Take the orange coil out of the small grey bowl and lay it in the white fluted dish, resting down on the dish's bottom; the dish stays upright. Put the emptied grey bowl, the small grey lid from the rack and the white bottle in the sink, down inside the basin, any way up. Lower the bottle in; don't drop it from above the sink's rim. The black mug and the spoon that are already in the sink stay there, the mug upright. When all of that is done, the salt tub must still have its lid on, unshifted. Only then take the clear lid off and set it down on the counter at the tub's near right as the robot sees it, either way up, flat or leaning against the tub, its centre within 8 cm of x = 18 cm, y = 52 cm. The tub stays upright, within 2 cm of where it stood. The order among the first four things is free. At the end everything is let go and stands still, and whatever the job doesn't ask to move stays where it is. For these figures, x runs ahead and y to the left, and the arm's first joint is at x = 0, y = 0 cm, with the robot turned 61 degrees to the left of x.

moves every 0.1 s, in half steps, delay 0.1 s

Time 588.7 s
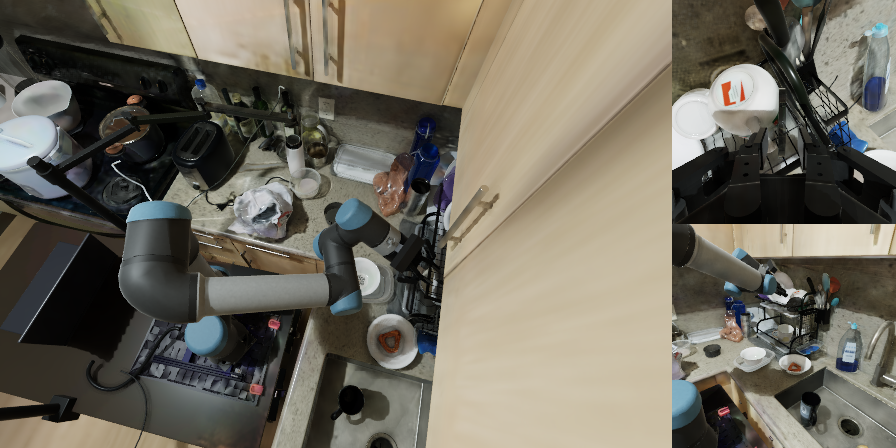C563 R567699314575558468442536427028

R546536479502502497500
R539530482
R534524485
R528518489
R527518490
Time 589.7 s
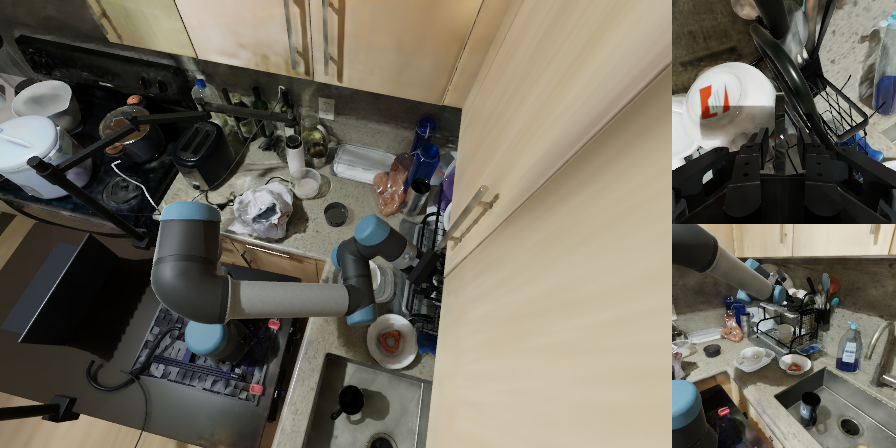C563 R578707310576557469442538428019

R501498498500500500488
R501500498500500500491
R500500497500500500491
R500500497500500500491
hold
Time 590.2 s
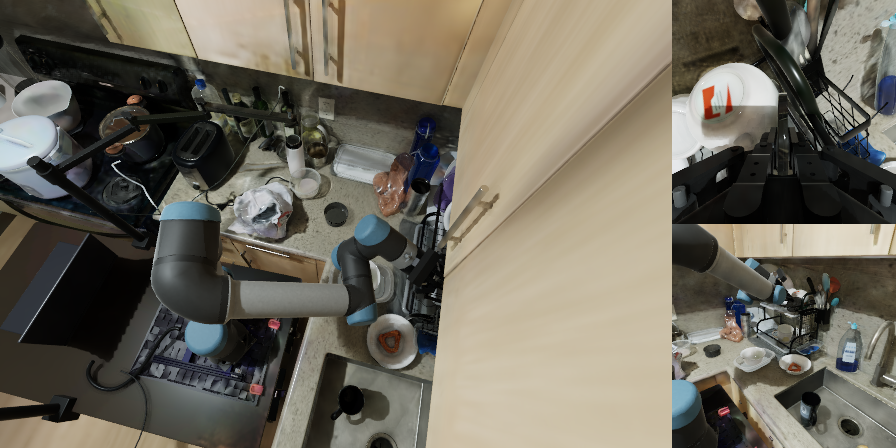C563 R578707310576557469442538428009

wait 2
R484478498
R468456499
R454436501
R452434501
R434436498
R418438493
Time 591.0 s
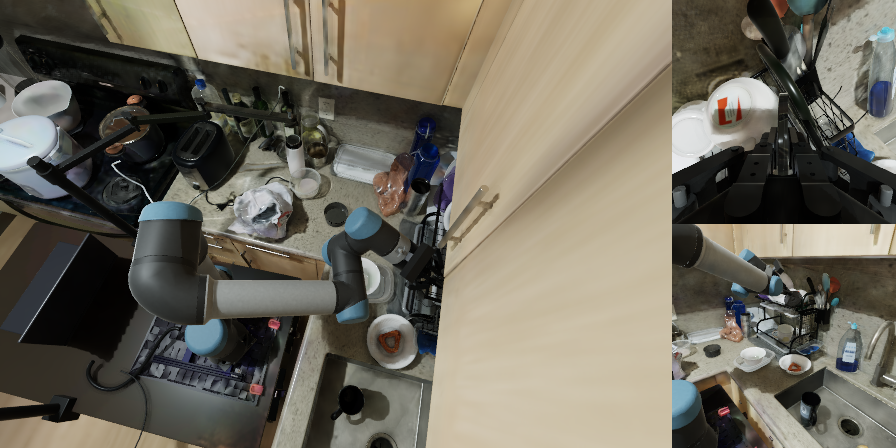C563 R571697310576557469442538428009

R386460482
R366478472
R359508451504500501491
R368522436509498502491
R402552411516496505491
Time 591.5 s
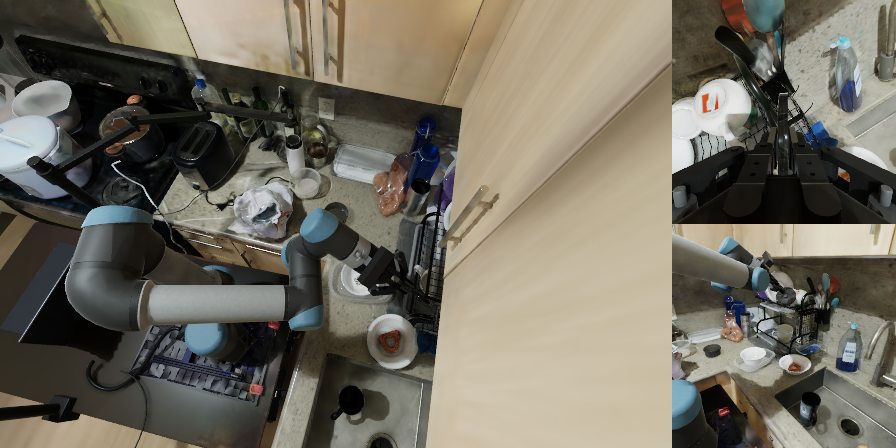C563 R545691303576558469442538428009

R427568397521494506491
R453584387524494508491
R458586386525494506491
R464588385525494506491
R464588385525494506491
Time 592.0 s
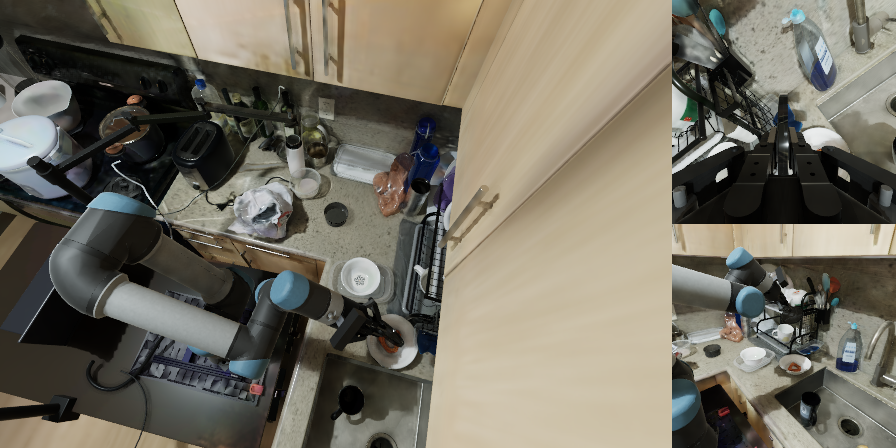C563 R530708279573566482442547433009

R464588385527494508491
R466588386527494508491
R466588386527494508491
R466590386524494508491
R464590385524494508491
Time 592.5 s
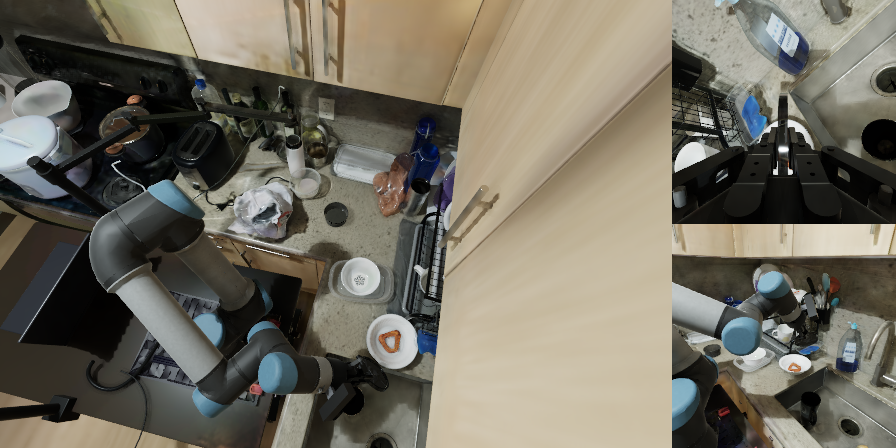C563 R522728252569572500441556442009

R464590385525494506491
R464588385527494508491
R465588383527494508491
R467588385527494508491
R468588383525494506491
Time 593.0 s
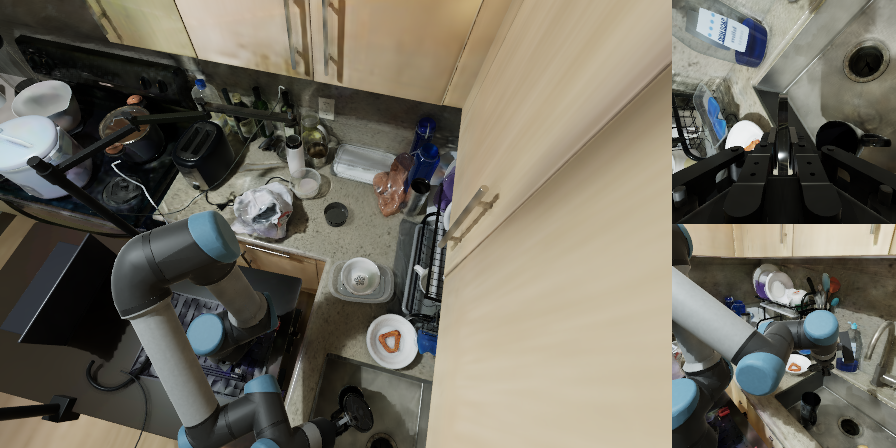C563 R514749226564575517439563451009

R474592392522494507491
R476598399521494506491
R486610419516496505491
R492616431515498504491
R503622452509498502491
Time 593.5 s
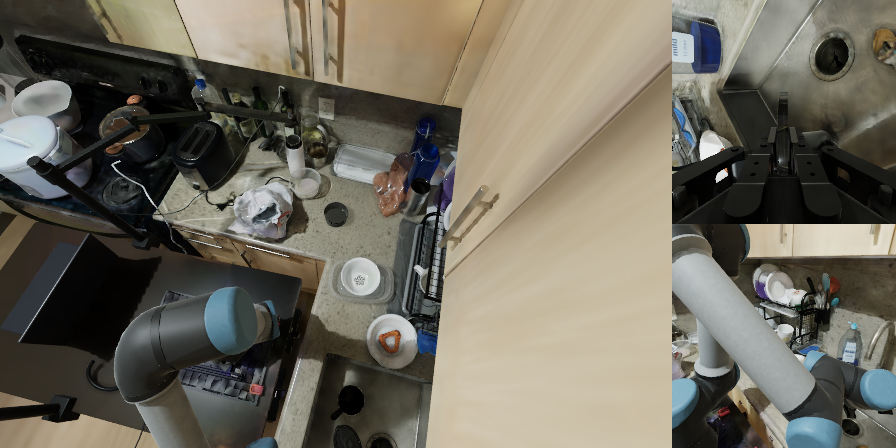C563 R508771204559574532438567460009

R508622463506498502491
R514622481
R518620489
R521618496
R522618497
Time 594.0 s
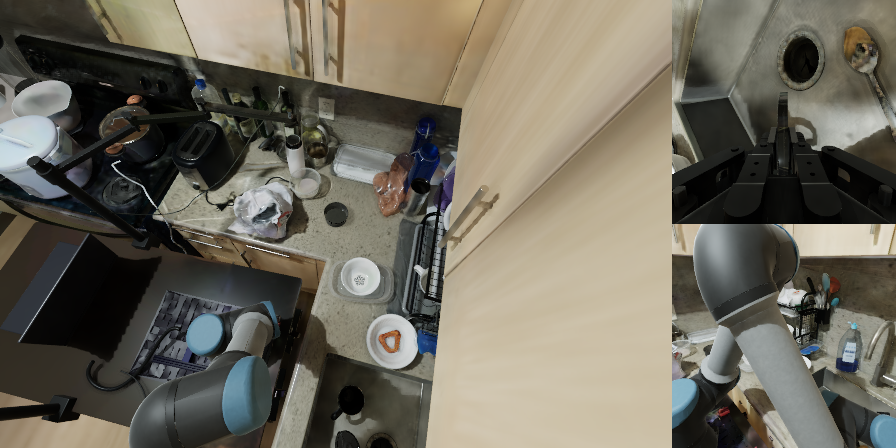C563 R510799198558574535437568462009

R520602497
R518584499
R510554500
R507538500
R504518501
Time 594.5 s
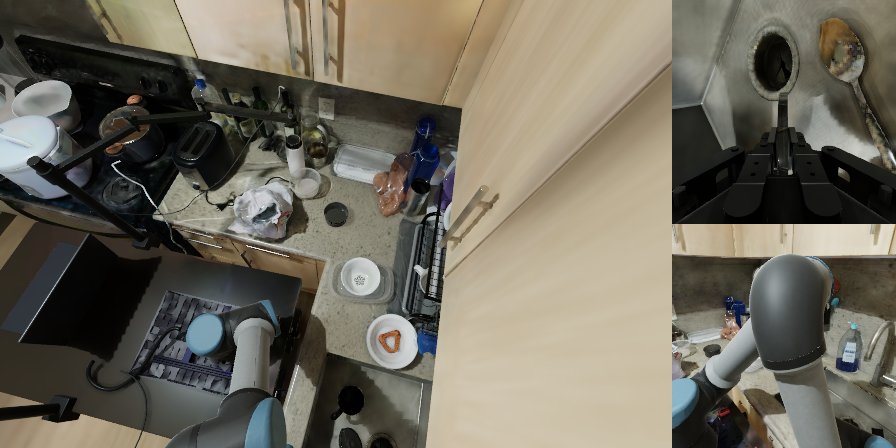C563 R512818198558574535437568462009

R506508499
R504500501
R504500501
R504500501
R504500501
R503498500501500498540
R502498501501500498540
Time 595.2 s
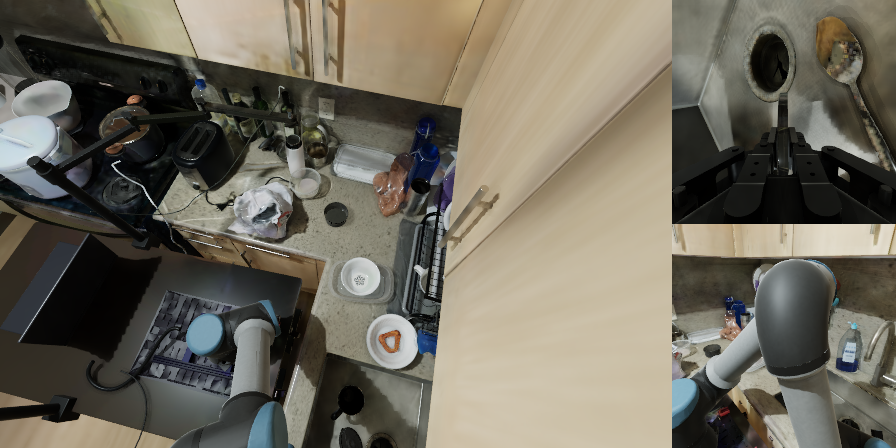C563 R513820198558573535437568462009

R500498500500500500540
R500500500500500500540
R500500500500500500531
R500500500500500500519
R500500500500500500507
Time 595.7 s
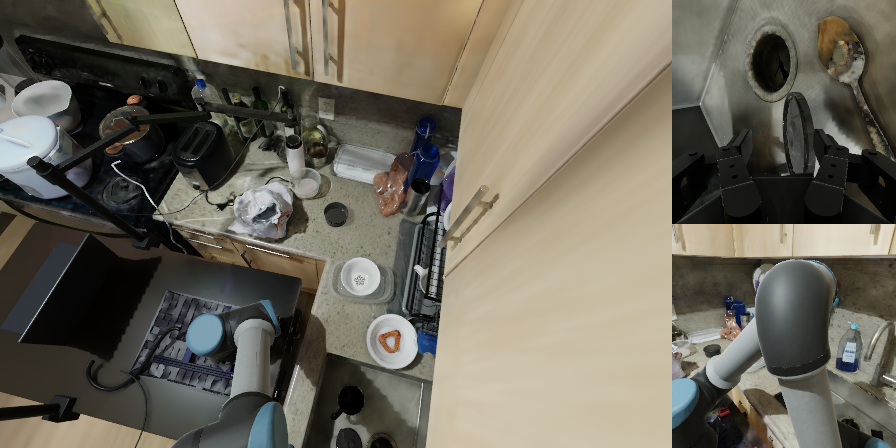C563 R513819198558573536438568462058

hold
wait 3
R486482492
R473466482
R469428484496494502500
R476404495493486502500
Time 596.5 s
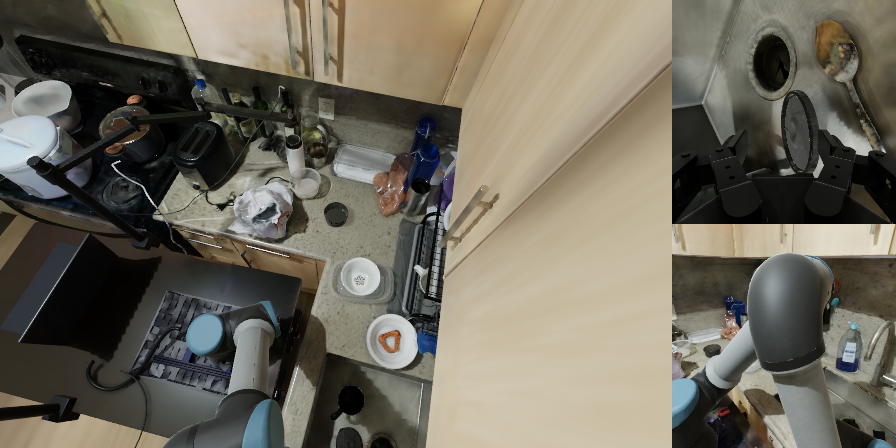C563 R510816196558573536438568462062

R487370508488478503500
R490358513488474503500
R494354528484472505500
R494358541484470505500
R501380576484468505500
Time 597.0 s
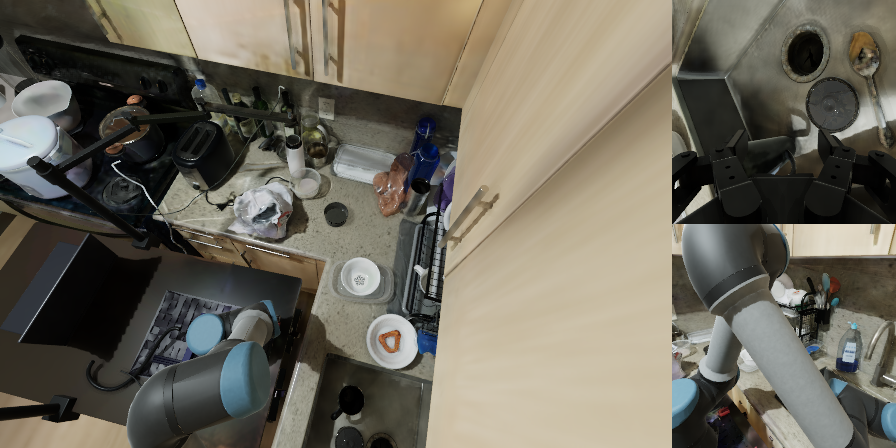C563 R507788199549578539444562446062

R502398600484466505500
R506434628484468505492
R505454639485470504492
R508474649486472505488
R508476649486472505500
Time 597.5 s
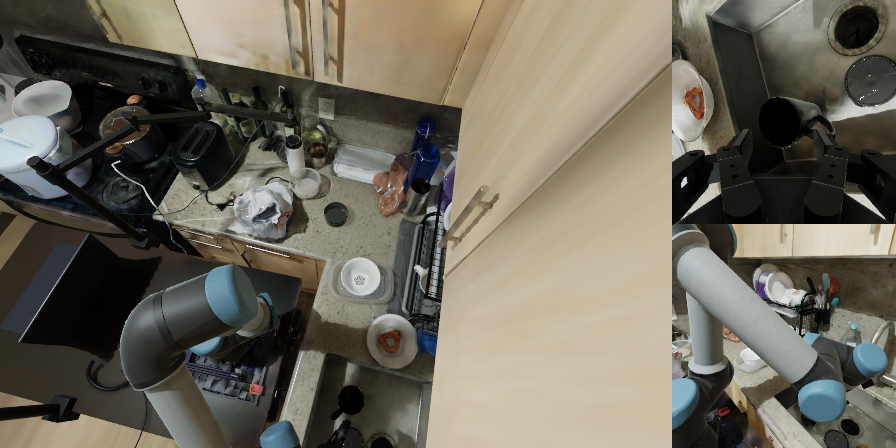C563 R508770224536584540457553427054

R509478647486474505492
R509478647486474505500
R509478647486474505492
R508478649486474505500
R506480648488474503493
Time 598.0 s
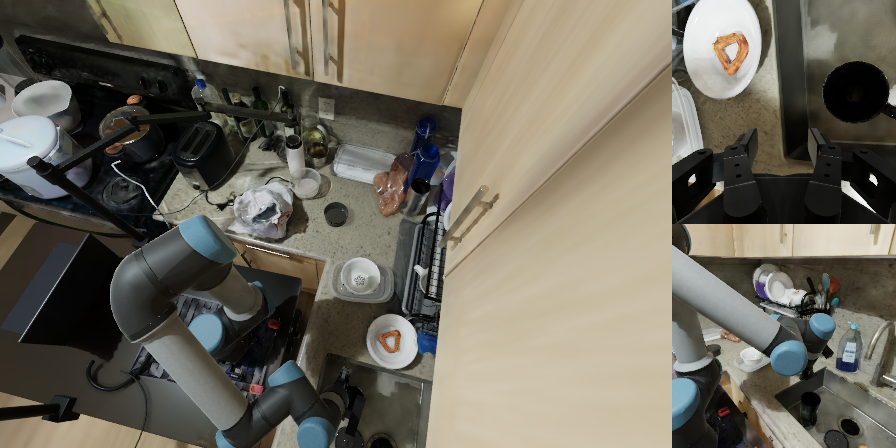C563 R510765257525590537472543414043

R506482648488474503500
R505486649488474503494
R504488648486474505500
R500492650488476506494
R498494649489476504500
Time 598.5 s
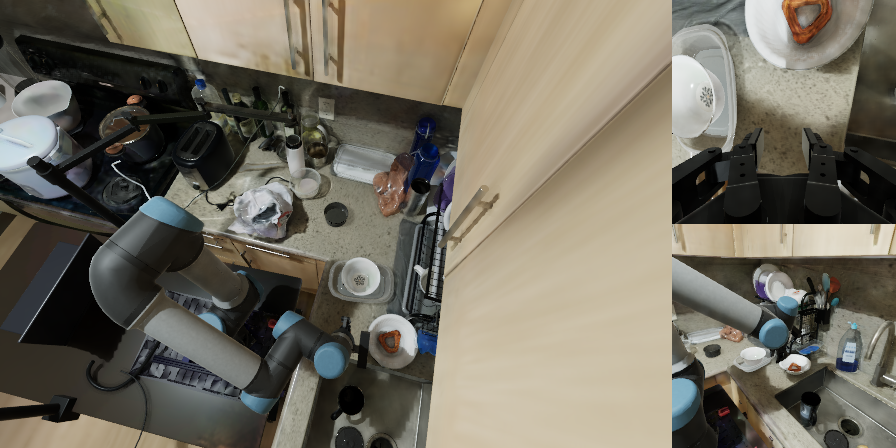C563 R511761291515594532489534406035

R498498649489478504500
R496500648488478503500
R495504646488478503500
R492508647490478503500
R492512647490480503500
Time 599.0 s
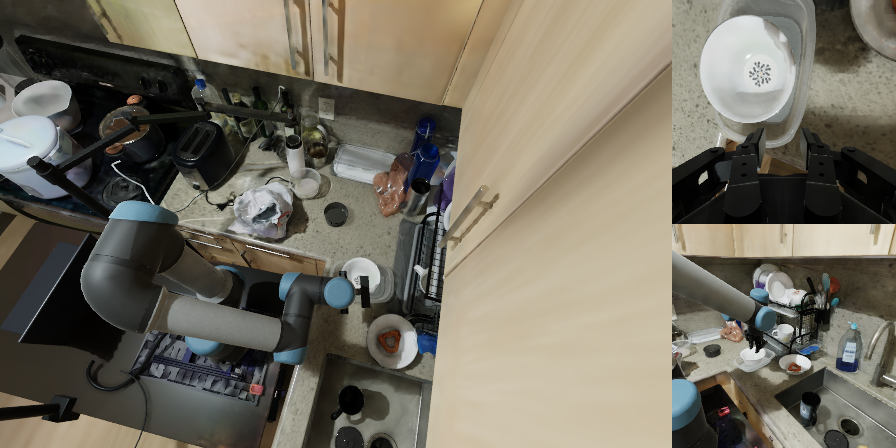C563 R510762324507596525505525403032

R489514647490480503500
R489516647490480503500
R488516646490480503500
R488518649490482503500
R486518648490482503500
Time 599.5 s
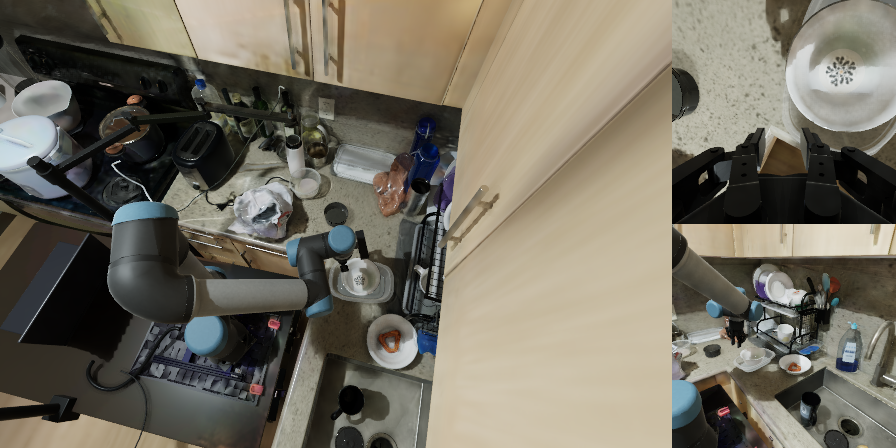C563 R507765357501598519520518404032

R489524647490482503500
R489530644492482504500
R492550634493486502500
R493564622496490502500
R497568593
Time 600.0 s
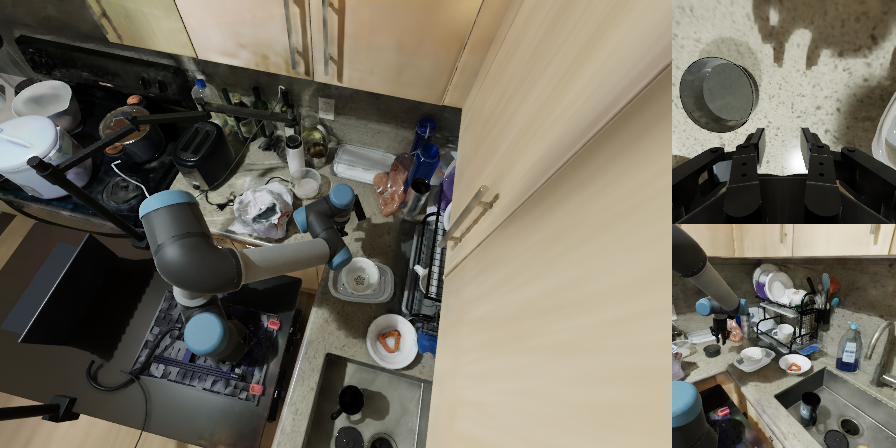C563 R505772389496599513532513406032

R500558570
R499534534
R501514516
hold
hold
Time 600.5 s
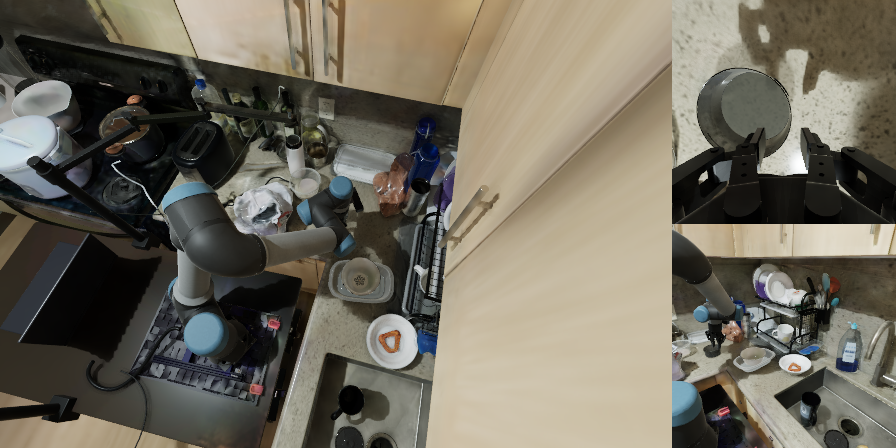C563 R504781400496599512533513406032

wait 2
R512516501
R522530501
R522540501
R513538500
R504536501
R501534498
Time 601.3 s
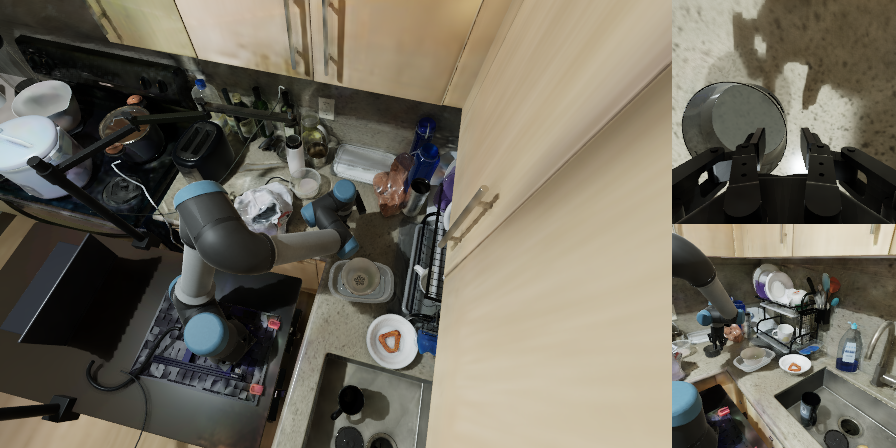C563 R507787400496599512533512406032

R500522497
R500512497
R498502499499500502468
R498502499499500502468
R498500499500500500469
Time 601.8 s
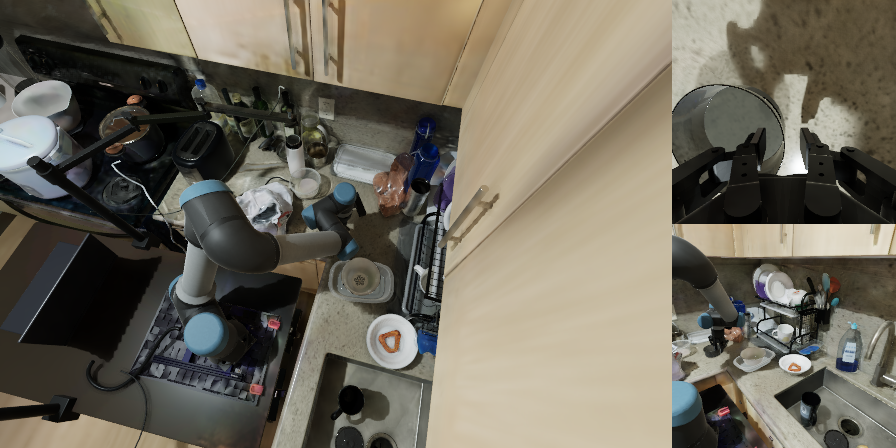C563 R508791400496599512533512406024

R501502498500500500484
hold
R498502496
R497502498
hold
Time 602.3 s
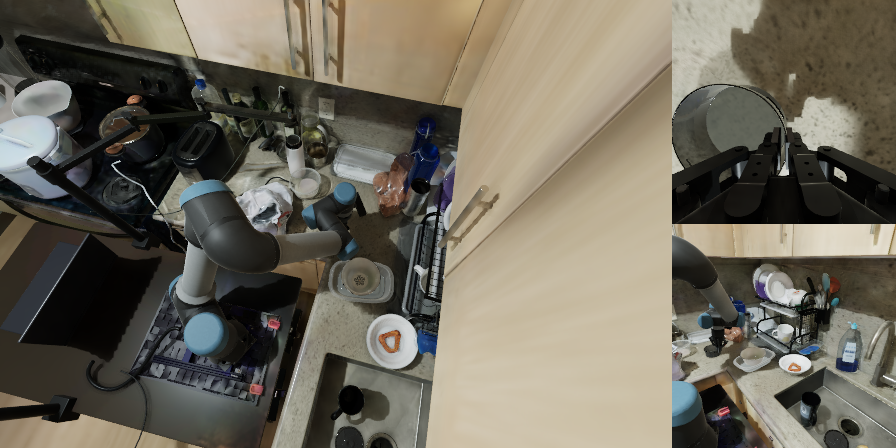C563 R508791400496599512533512406004

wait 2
R500472490
R504442481
R508406469
R513392462500502500496
R517392440501510498496
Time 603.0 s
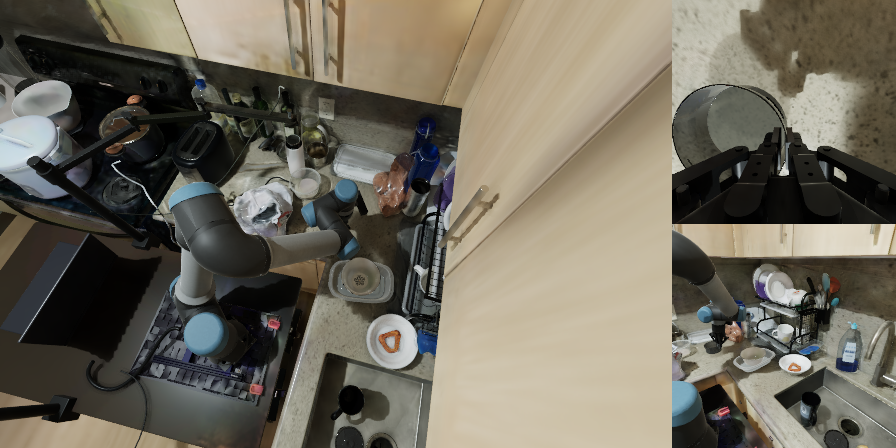C563 R508781397495599511533512406004

R523400422501518498496
R528428393501530498496
R531450376500538500496
R532478358500546500496
R532486354501548498496
